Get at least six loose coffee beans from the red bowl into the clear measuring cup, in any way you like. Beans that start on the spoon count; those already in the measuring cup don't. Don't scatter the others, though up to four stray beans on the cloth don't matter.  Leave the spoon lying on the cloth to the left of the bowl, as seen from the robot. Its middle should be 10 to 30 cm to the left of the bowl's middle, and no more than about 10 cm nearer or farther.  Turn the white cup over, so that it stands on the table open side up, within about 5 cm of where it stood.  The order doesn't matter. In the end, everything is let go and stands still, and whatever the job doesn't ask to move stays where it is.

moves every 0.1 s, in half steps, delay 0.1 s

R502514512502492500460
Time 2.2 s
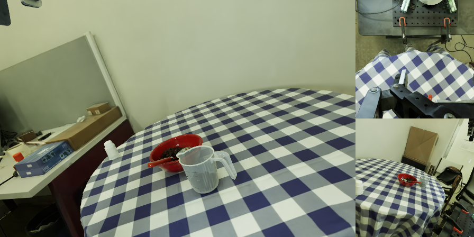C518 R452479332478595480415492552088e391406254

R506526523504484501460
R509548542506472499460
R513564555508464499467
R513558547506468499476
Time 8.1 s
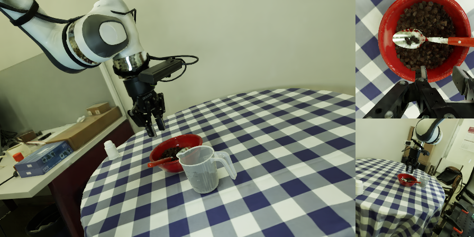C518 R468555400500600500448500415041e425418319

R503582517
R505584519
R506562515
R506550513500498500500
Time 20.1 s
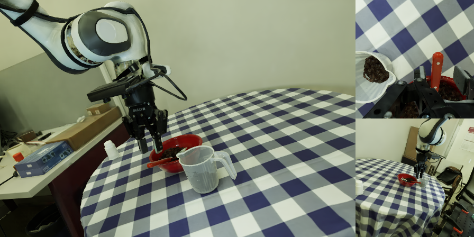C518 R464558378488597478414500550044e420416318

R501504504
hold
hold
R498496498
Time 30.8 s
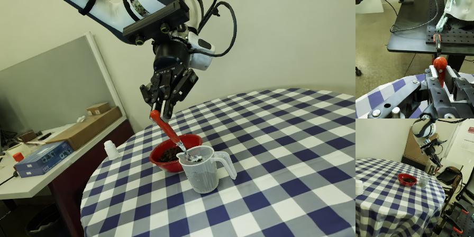C518 R483529346467553422409504542017e432431330

R498506510502502511490
R497506506505504509490
R495504505505504509490
R493502505505504509490
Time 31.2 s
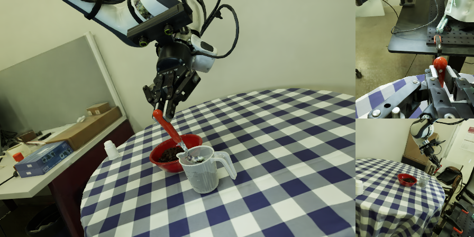C518 R483530347466551421409504542017e433433332

R495502503503502507490
R496504501
R498504502
hold
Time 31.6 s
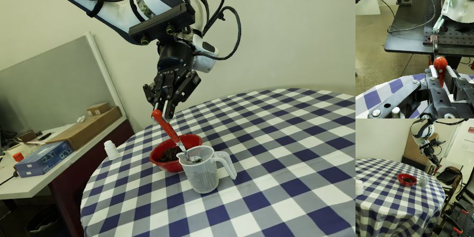C518 R483530347463551422410501543017e434434332

hold
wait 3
R496494489509500495490
R489490478515500492490
R481484458531500485490
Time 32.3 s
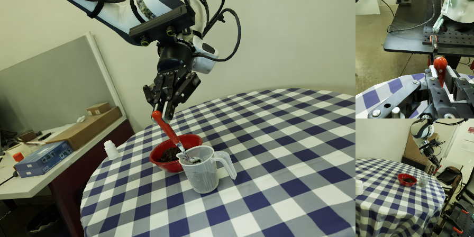C518 R483530348464552423410500543017e434432331

R471476441542500481490
R459478455551502476490
R448486473553502472490
R443506511547500473490
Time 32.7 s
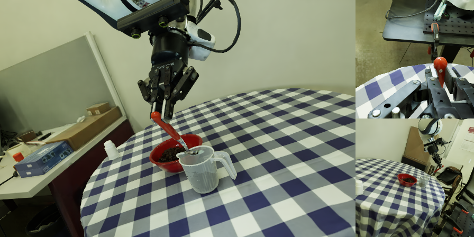C518 R482529345467567434410499543017e430422321

R443524541540500476490
R447538562536500480490
R459536552525502484490
R465538555525502486490
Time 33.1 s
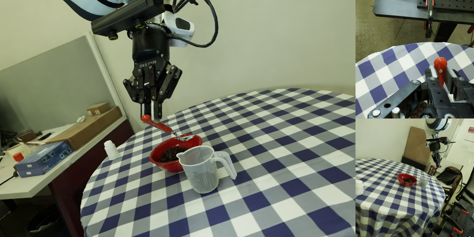C518 R477531352475582449409499542017e424413311

R470538562527504486490
R468538574529504484490
R471528556522504487490
R465528555522504487490
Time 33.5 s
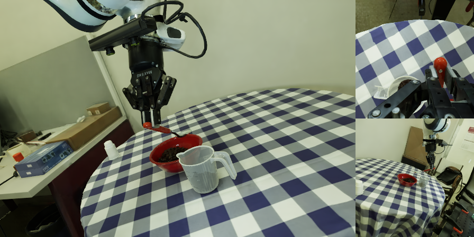C518 R474537362480589459409499542017e422413311

R460532560525504486490
R454536567529504484490
R459528550522504487490
R452526547522504489490
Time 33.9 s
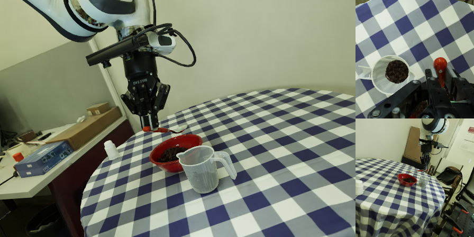C518 R470542373485594469409500542017e421413312

R447528550522504487490
R442532557524504488490
R449526540520504489490
R443526539520504491490
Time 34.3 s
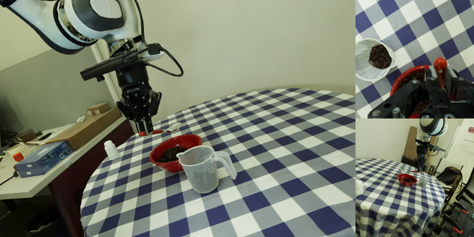C518 R464546382490597478409500542017e419413313

R439528539520504491490
R430532545522504489490
R442526533518504491490
R438530532518504491490
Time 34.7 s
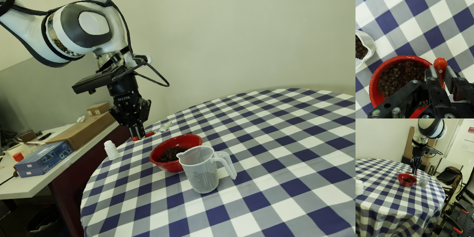C518 R457550389493599486409500542017e417413314

R437534536518504491490
R430538541520504491490
R442532531515504492490
R447544526513504492490
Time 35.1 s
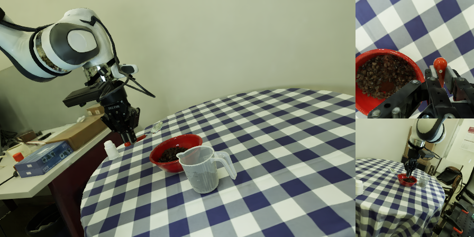C518 R447555396498600495409500542017e414414316

R453556525515504492490
R455566525515504492490
R463578518513504494490
R474578510511504494490
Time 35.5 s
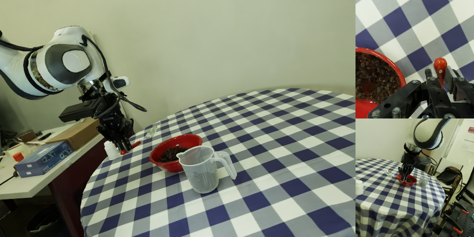C518 R440562401500600501410500543017e412416321

R485572504509504495490
R490560500507502495490
R492540499507502497490
R494530501507502497490
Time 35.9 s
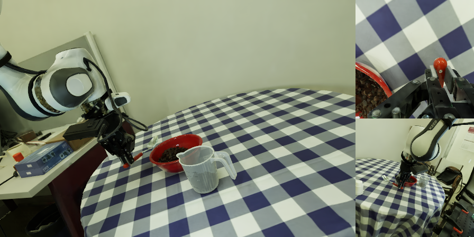C518 R438573402502600504410500543017e412422328

R493522503507502497490
R495520503507502497490
R495520503506502499490
R495520503506502499490
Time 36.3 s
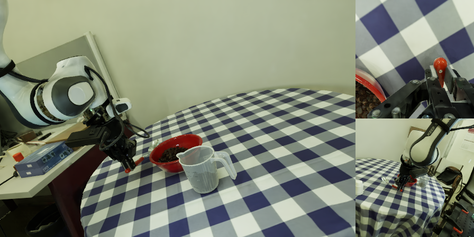C518 R437577402503600505410500543017e412424331

R495520503504502499490
R498520502
R498514502
R498510502
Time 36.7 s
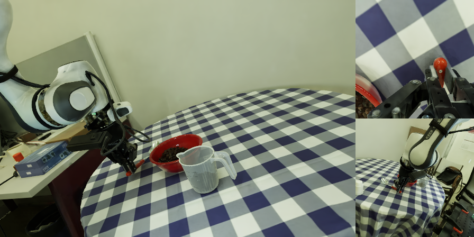C518 R437579403503600506410500543017e413426332

R498508500
R498506500
R496506497
R496506497
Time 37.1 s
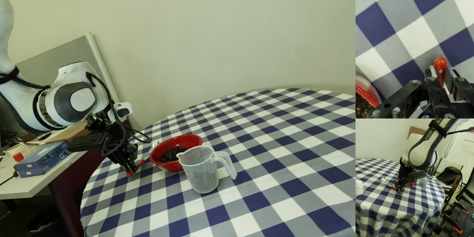C518 R437580403503600506410500543017e413426333

R496504497
R497502495
R499500494
R499500494
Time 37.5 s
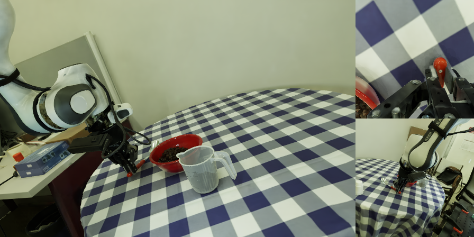C518 R437581403504600507410500544017e413427333

R499498494
R499498494
R499498496
R499498496
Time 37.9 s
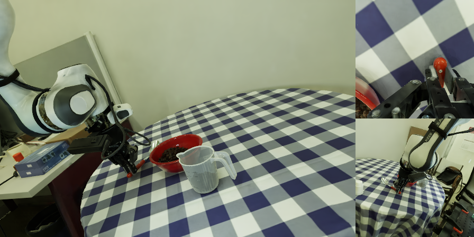C518 R437581403504600507410500544017e413427333

R499496496
R499496496
R498496498500500500517
R500496498500500500517
R500496500502500500517
R500494502502500500510
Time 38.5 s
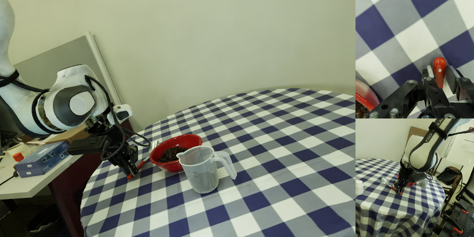C518 R437581402504600507410500544029e413427333

R501494504
R501494504
R501494504
hold
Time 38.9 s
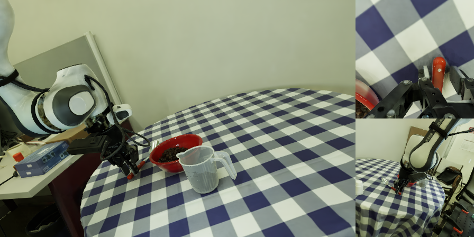C518 R436581402504600507410500544034e413426333

hold
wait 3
R500478500
R500456500
R497418508495504503532
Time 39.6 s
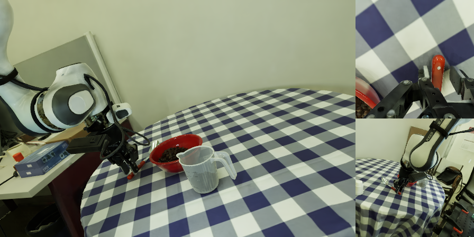C518 R437580403504600508410500544034e413425332

R494390511492508509532
R490400527485518516529
R485420542482526523520
R483450556477532527511
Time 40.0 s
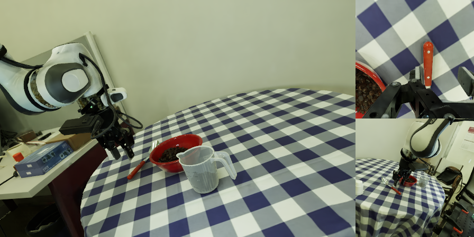C518 R435566406499600506413496548060e412420326

R483474564477534531500
R482488570475534530500
R483496576474536532500
R485500581474536532500
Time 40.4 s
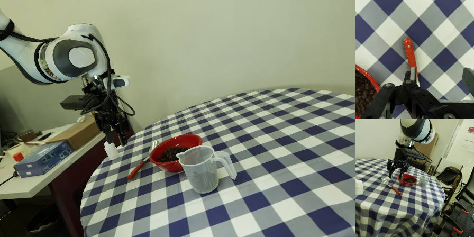C518 R432558412483599498423488563066e414420326

R484502583474536532500
R484502583474534532500
R482502584472534532500
R482504582472534532500
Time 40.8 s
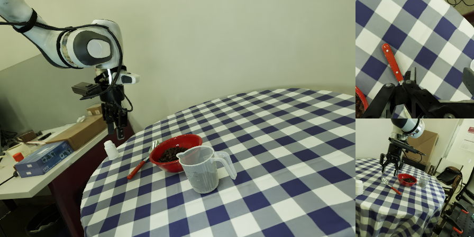C518 R428554422466594492438484577066e418427332

R485508581473534530500
R485518577473534530500
R486526573472534532500
R487540569472534532500
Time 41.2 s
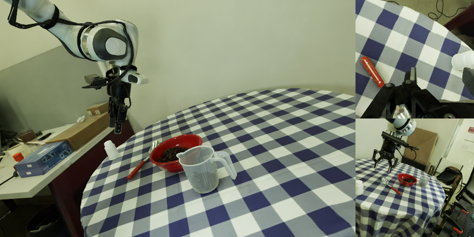C518 R425552432449586490455484588066e423437339

R487550565472534532500
R488558563472534532500
R487558557473532530500
R491550545478524523500
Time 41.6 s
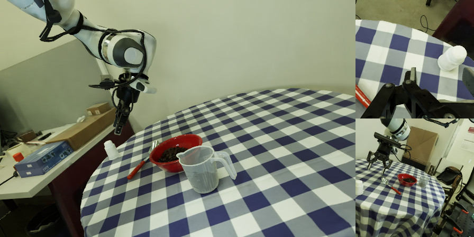C518 R423556440434575492473487596066e429449345

R492546537481518519500
R491538533481516517500
R489534529483514515500
R490532525484514514500
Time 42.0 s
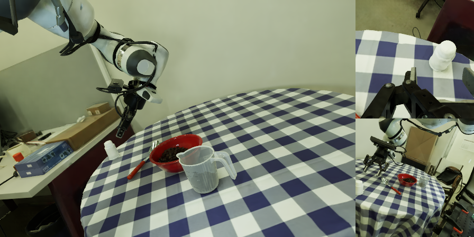C518 R422560444427568494484491598066e432460348

R491532519486510512500
R491532515486510512500
R492532513486510512500
R492532513484510512500
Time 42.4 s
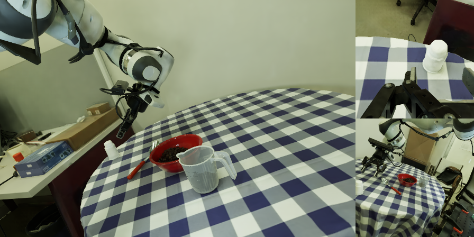C518 R421562448422562497491494599066e434467349

R492530509487506508500
R493526505489504504500
R492524501491502503500
R490520496491500503500
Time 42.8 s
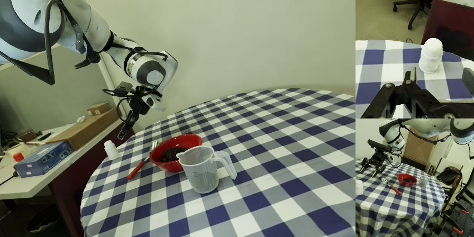C518 R421563450420560498495496600066e435472349

R493518495491500503500
R493520495490500500500
R495518495492500501500
R496514497
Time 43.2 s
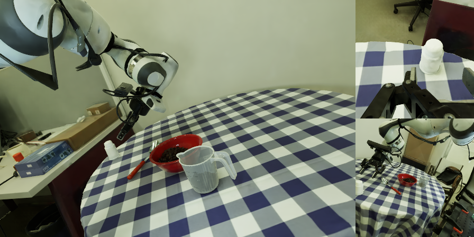C518 R421564450419558497496499600066e436474350

R498508500
hold
hold
hold
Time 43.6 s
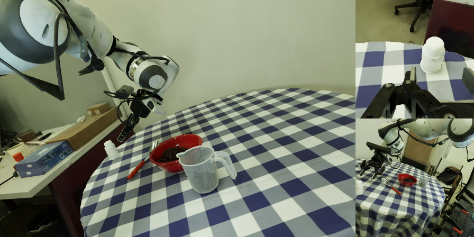C518 R420565450418558497496500600066e435477350

R503500496
R503502494
R503504492
R503502494
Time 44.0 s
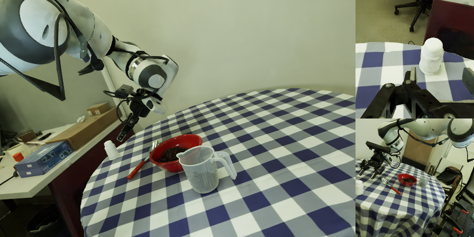C518 R420565450419558497496500600066e435477350

R501502494
R501500496
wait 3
R482508497
R466516496
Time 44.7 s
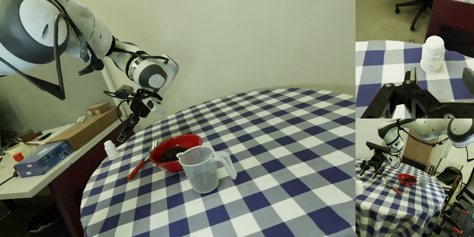C518 R420566450419559496495501600066e435477350

R446528495
R431534499
R429532500
R433526503506502501500
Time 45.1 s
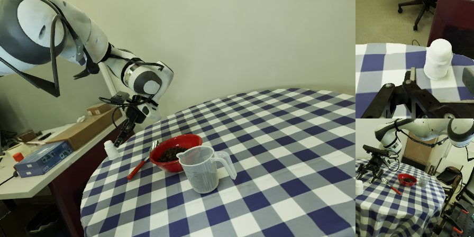C518 R415570448420559494494503600066e433476351

R449516504508502503500
R463510506508504503500
R479500507508504503500
R489494508508506503500
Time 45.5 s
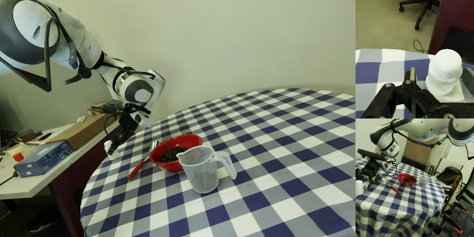C518 R406575448420560492493503600066e429475352

R492490509507504505460
R494490511507504505460
R494490511507504505460
R494490511507504505460
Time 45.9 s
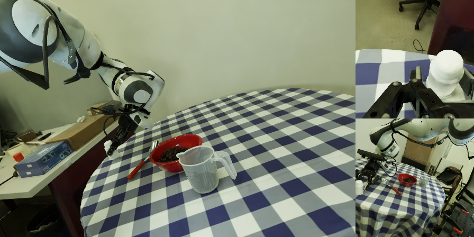C518 R405575447420560493493503600049e429474352

R495492507506504503460
R497494504504504503460
R500496502502502502460
R500496500502500502460
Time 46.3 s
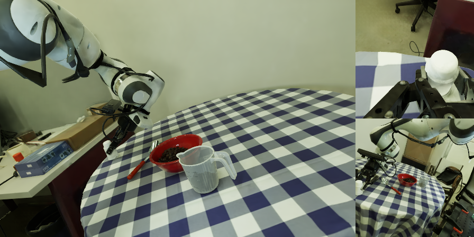C518 R405575449419559495495501600041e429473352

hold
hold
hold
hold
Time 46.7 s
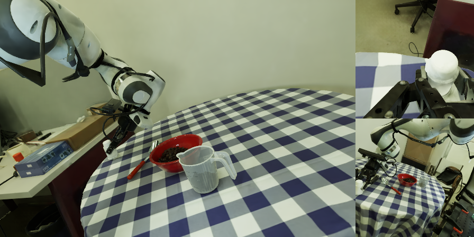C518 R405574448419558496495500600041e430473352

R504496501500500490490
R506488499501500482490
R511478496501500468490
R516468490499498455490
R519474483497498447490
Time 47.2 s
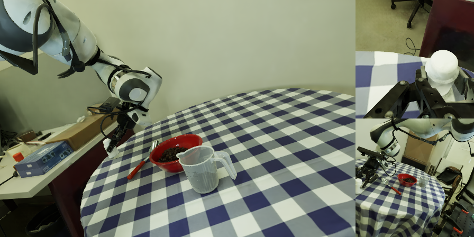C518 R406573450423564499496498600041e428468352

R519480481495498442490
R520490477496500440490
R520500477496500440490
R522504477498502441490
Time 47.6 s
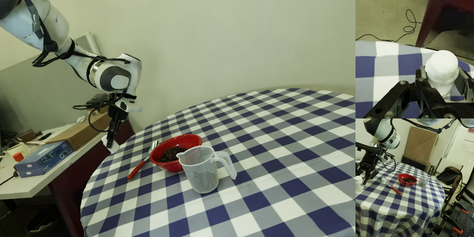C518 R407570450439579499495498600041e420456351

R522502479498502441490
R523500484497502443490
R523498485499502443490
R522496489499502443490
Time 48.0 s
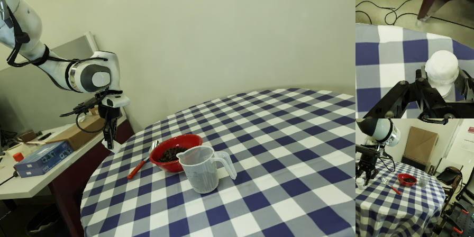C518 R410571448463593499494499600041e410448349

R522496491501502443490
R517498495501502443490
R512502498503502444490
R510504500503502444490
